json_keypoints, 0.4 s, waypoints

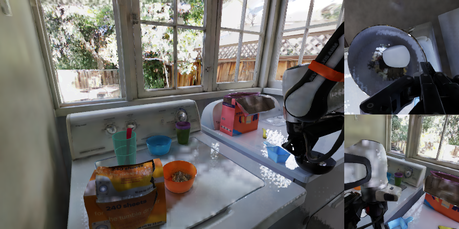R 348 -215 56, -8 -24 -97, 22 94 -25, 3. Camera 31 431 396, 88 -37 -29, -39 -92 -1
{"arm": {"points": [357.0, -186.1, 171.7, 345.1, -225.5, 58.4, 350.2, -203.9, 52.7]}}

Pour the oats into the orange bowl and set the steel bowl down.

{"arm": {"points": [357.5, -186.7, 171.8, 343.8, -234.0, 60.5, 352.6, -196.5, 50.6]}}
